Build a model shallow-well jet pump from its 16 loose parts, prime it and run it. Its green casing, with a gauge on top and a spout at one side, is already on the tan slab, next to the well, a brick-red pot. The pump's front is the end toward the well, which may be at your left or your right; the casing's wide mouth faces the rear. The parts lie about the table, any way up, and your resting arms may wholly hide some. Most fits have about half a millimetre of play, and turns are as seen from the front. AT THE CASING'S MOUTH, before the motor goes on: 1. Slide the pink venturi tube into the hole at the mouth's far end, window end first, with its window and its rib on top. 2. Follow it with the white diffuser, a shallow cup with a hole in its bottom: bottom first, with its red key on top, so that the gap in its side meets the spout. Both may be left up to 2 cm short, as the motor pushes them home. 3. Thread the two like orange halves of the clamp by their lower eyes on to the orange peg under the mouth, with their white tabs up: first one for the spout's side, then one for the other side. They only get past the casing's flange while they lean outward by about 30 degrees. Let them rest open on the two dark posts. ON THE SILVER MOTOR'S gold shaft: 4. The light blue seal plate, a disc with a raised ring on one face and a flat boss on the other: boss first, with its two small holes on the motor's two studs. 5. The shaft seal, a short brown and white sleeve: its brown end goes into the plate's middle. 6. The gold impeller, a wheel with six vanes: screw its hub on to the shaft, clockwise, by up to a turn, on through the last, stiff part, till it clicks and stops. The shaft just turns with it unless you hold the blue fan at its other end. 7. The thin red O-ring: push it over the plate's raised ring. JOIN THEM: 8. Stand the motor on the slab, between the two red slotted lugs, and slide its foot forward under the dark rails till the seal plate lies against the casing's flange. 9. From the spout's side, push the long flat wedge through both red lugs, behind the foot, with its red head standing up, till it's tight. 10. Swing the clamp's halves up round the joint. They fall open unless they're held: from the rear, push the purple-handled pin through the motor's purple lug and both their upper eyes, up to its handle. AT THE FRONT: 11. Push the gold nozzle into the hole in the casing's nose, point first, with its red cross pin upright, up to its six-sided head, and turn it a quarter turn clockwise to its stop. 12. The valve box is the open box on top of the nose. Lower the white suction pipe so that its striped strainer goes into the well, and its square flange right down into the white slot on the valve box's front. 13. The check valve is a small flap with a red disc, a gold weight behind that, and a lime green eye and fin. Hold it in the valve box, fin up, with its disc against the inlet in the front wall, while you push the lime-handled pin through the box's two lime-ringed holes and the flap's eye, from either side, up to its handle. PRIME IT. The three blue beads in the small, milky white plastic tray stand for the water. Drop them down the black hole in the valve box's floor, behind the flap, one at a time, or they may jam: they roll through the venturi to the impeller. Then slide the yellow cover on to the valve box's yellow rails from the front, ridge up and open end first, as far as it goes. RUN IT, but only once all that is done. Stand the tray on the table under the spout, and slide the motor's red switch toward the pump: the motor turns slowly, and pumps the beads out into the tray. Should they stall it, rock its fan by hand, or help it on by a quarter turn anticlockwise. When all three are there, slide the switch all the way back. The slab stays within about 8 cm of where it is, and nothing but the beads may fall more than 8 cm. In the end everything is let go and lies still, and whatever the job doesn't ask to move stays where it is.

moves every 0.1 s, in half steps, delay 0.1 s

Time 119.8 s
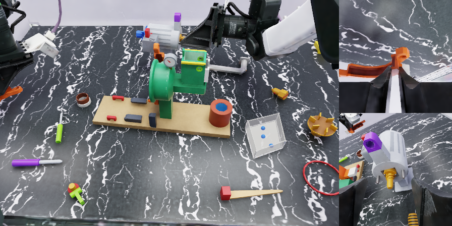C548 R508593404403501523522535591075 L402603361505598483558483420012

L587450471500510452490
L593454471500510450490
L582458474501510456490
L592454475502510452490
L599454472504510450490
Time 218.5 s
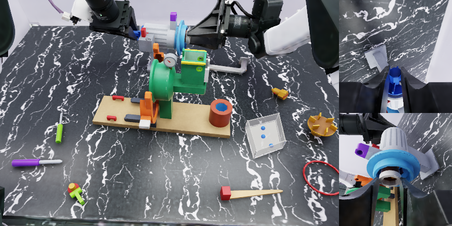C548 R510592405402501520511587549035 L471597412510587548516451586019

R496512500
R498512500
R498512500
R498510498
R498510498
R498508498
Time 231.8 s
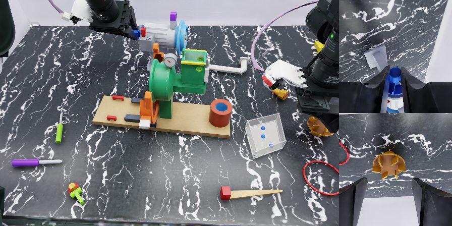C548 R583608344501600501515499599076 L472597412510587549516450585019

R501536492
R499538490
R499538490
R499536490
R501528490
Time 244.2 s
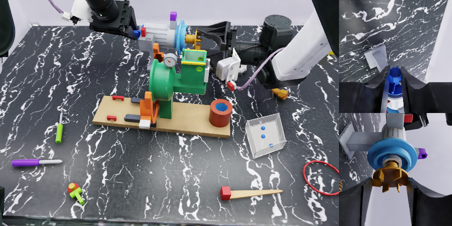C548 R515595401402500519500400500058 L472597412510587549516450585019

R492498503
R494498506
R496498504
R498498504
hold
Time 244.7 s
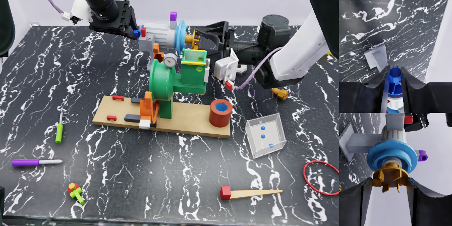C548 R514595401402500519500400500058 L472597412510587549516450585019

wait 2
R496498504
R494496504
R492496503
R492498501
R492498501
R492500501
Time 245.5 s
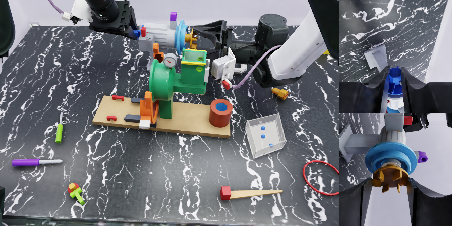C548 R513594402402500520500400500058 L472597412510587549516450585019

R492498503
R492500503
R492500503
R492500501
R496500502
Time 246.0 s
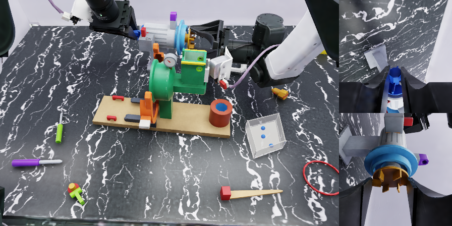C548 R511594402402500520500400500058 L472597412510587549516450585019

R496500502
R496500502
R496500502
R496500502
R496500502
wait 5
R496498500488500503490
R494498500475498506490
R496496500459498509490
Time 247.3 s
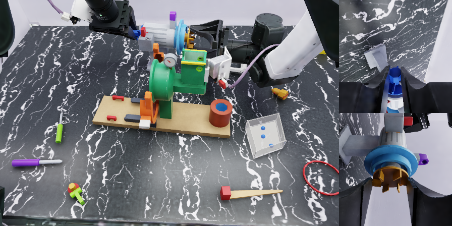C548 R511594402402500520501400502058 L471597413509587549515450585019

R498496500447498510490
R500496500441498511490 L504500498
R502496498435498513490 L504500496
R504494498431500513490 L506500496
R506494498429500512490 L506500496
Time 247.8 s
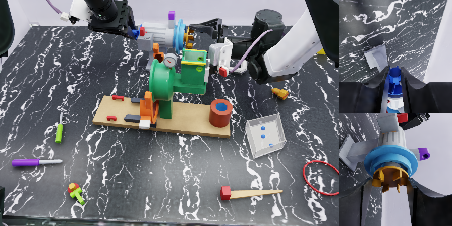C548 R510594403402498520507404528058 L470597413509587549514450586019

R506494496427500512490 L508500495
R506494498425500512490 L508500495
R506494496425498512490 L508500495
R508494497425498512490 L508500495
R508494497425498510490 L508500495
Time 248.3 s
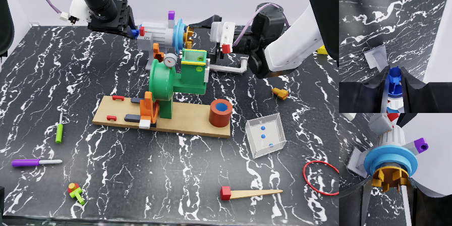C548 R510593404402498520513420559058 L470597413509587549514450585019

R508494497425500510490 L508500495
R508494497425500510490 L508500495
R508496497425500510490 L506500494
R508496497427500512490 L506500494
R508496497427500512490 L506500494
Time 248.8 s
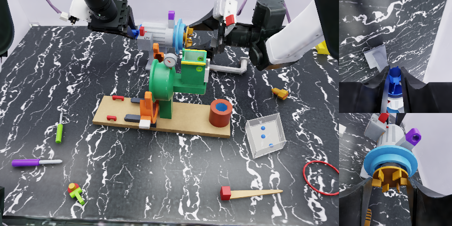C548 R510593404402500519516445582058 L470597413509587549514450585019

R508496497429500512490 L506500494
R508496499433498511490 L506500494
R508496499435498511490 L506500494
R508498499437498513490 L504500494
R508498499437498513490 L506500496
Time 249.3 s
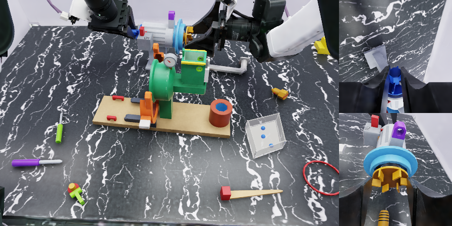C548 R510593405402501520520485597058 L470597413509586550515450585019

R508498499439498513490 L506498496
R508498499439498513490 L506498496
R508498499439498513490 L506498496
R508498499439496513490 L506500496
R508498499439496513490 L506500496
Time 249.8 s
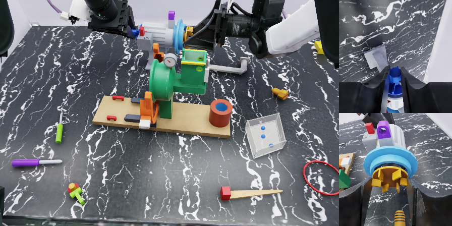C548 R510593405402501520520521596058 L470597413509586550515450585019

R508498499439498511490 L506498496
R508498499439498511490 L504498496
R508498499439498511490 L504498496
R508498499439498513490 L504498496
R508500499439498513490 L504498496
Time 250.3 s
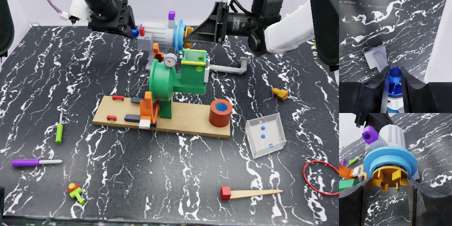C548 R510593406402502519517554582058 L470597413509586550515450585019

R508498499439498513490 L504500496
R508498499441498513490 L504498496
R508498499441498513490 L504500498
R508498499441498513490 L504498498
R508498499441498511490 L504498498
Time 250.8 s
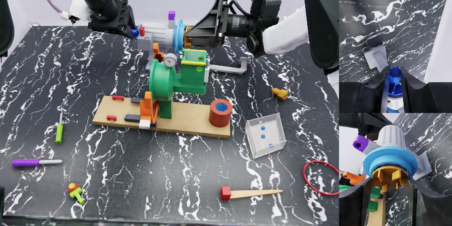C548 R510593406402501519512581557058 L470597413509586550515450585019

R508500499443498512490 L504500498
R508500499443498512490 L504500498
R508500499441498513490 L504500498
R508500499441498513490 L504500498
R508500499441498513490 L504500498
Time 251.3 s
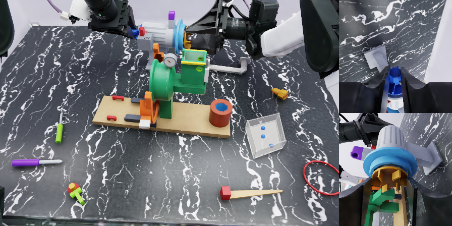C548 R510594406402502519507595529058 L471597413509586550516450585019

R506500498443498514490 L504500498
R508498499459498511490 L504500498
R508496497475498506490 L504500498
R508496499490498503490 L504500498
R508496499 L504500498
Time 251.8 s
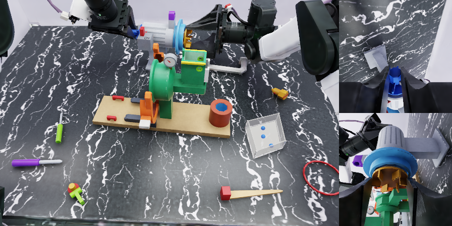C548 R510594406402501518502600501058 L471597413509586550516450585019

R508496499 L504500498
R508496499 L504500498
R506496498 L504500498
R506496498 L502498498
R506496498
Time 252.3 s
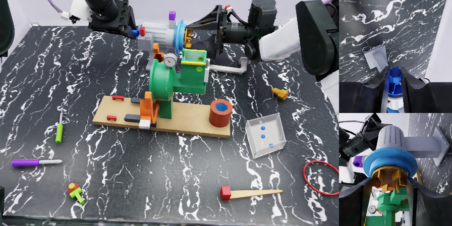C548 R510594406401501517501600499058 L471597413509586550516450585019

R504494500
R502494500
R502496500
R502496500
R502496502
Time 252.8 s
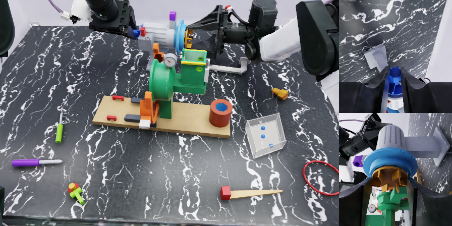C548 R510594406401501517501600499058 L471597413509586549516450585019

R502496502
R502496502
R502496502
R502496502
R502496502
R500496502
R504496502
R506496500
R506496500502502500534
R504498500502502500534
R504498500502502500532
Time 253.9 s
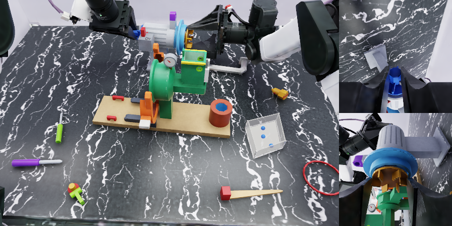C548 R510594406402500518501600501087 L472597412511587548517451585019

R502500496 L493498508
R502504494 L483498513502492500490
R503504492 L479498516504490502490
R503504492 L481498517504492502490
R501504492 L481498517504492502490
R501504492 L481498515502492502490
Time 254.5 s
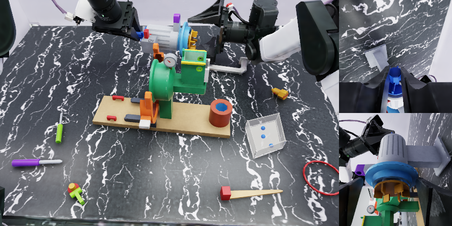C548 R510594406402500518500600502090 L474597411512587547519451585019

R498500494 L483500513502492502490
R500498496 L487500511502494502490
R500496498 L487500513504494502490
R500494498 L489498513504496500490
R500494498 L491498513
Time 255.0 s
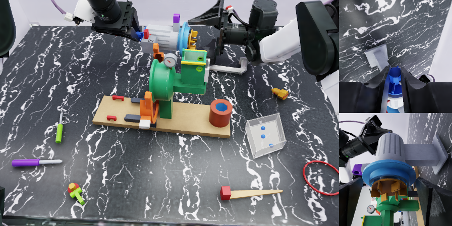C548 R510595406402501518501600500090 L474597410512588546518452586019

R500492498 L491498513
R500492500 L491498511
R500492500 L493498511
R500490500 L495498510
R500492500 L499498510
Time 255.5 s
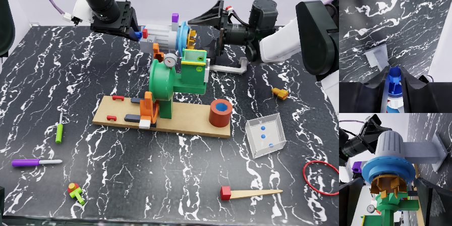C548 R510594406402501518501600500090 L473597411512588546517452586019

R500494500 L501498508
L501498508
L501498508
R500504500 L501498508
R500504500 L501498508
R500504500 L502498506
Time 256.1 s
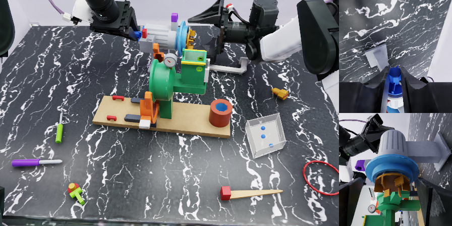C548 R510593406402501518501600501090 L472597411511588547517452586019

R500504500 L502498504
hold
hold
hold
R500504500543500491500
R500504502588502483500
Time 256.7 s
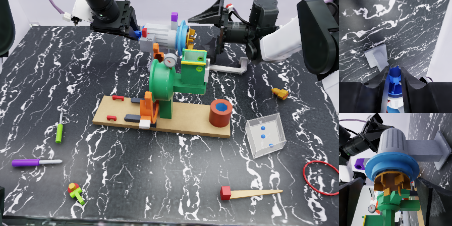C548 R510593406402501518501600502090 L472597412511587548517451586019

R500502502626502476500
R500494502649502472500
R502486504661502471500
R502488506665504469500
R499492508667504469500
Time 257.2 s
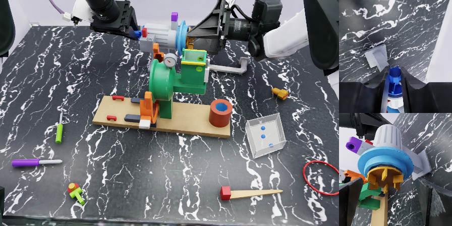C548 R512594405402501519515567572090 L472597412511587548517451586019

R497498510669504469500
R495496512671502469500
R493494511671502469500
R493488513673504470500
R495484514675504470500
